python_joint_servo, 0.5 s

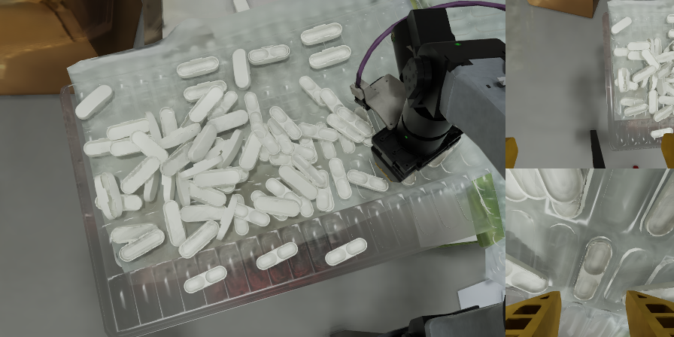R joints -11 95 58 -54 8 -31, 259 -284 126, -5 -13 -99, 34 -94 10, 41. L joints 12 76 97 -84 7 12, 271 246 385, 46 -2 -89, -3 -100 1, 93. Camera 104 -12 783, 29 -8 -96, -27 -96 0
right.servo_j([-0.192, 1.654, 1.009, -0.946, 0.135, -0.532])
right.gripper.move(0.041)
left.servo_j([0.204, 1.330, 1.693, -1.467, 0.115, 0.201])
left.gripper.move(0.093)

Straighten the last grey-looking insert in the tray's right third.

right.servo_j([-0.290, 1.651, 1.071, -0.997, 0.149, -0.014])
right.gripper.move(0.040)
